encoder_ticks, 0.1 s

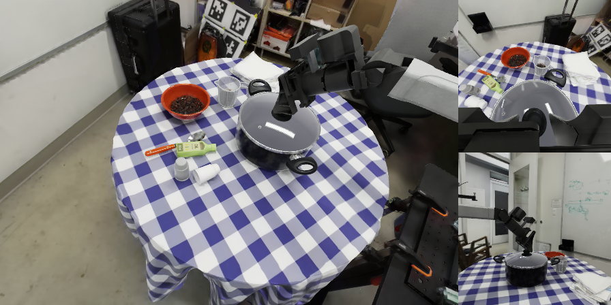R joints 1 145 141 -38 0 0, 639 9 165, 75 1 -66, 1 -100 0, 66. Camera 468 503 579, 33 -50 -80, -74 -66 11
2058,3698,3658,1618,2050,2048,66

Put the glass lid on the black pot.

2059,3693,3653,1606,2049,2050,67
